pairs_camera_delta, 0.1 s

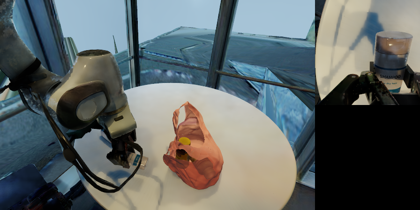R -90 169 577, 14 82 56, 28 -57 77, 44. Camera 525, 1 -85 -53

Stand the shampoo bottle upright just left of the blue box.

position x=-8 y=-18 z=+4 rotation rx=+5.0 ry=-0.2 rz=+4.2 grip=-41
